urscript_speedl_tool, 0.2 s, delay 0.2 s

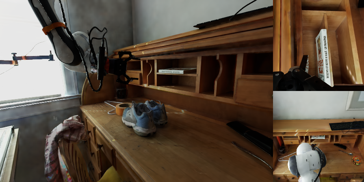R 14 27 633, 99 14 -3, -14 99 -1, 88. Camera 298, -1 20 98, 100 4 0

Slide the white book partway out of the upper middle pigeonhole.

speedl(in_tool([0.001, -0.002, -0.001, 0.00, 0.00, 0.00]), a=5)
rq_move(1)
